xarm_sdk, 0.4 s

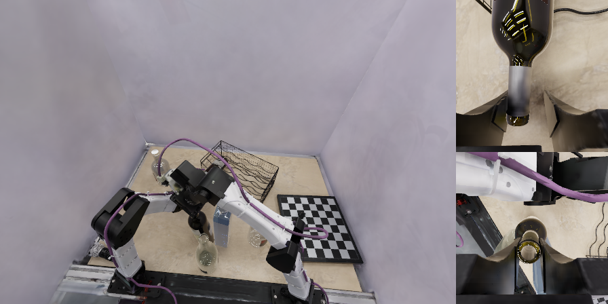R 200 111 268, 23 48 -85, 91 -42 1, 28. L 403 155 37, 74 -16 -65, -42 -87 -26, 50. Camera -94 -27 873, 70 3 -72, 8 -100 3
right.set_servo_cartesian([200.3, 110.6, 268.1, 179.6, -32.0, 65.4])
right.set_gripper_position(276)
left.set_servo_cartesian([402.8, 154.6, 37.3, -158.4, -45.2, -41.5])
left.set_gripper_position(481)

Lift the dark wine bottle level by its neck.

right.set_servo_cartesian([198.2, 111.7, 293.2, 179.7, -36.7, 66.8])
right.set_gripper_position(0)
left.set_servo_cartesian([364.1, 166.7, 89.2, -159.6, -44.4, -39.7])
left.set_gripper_position(850)
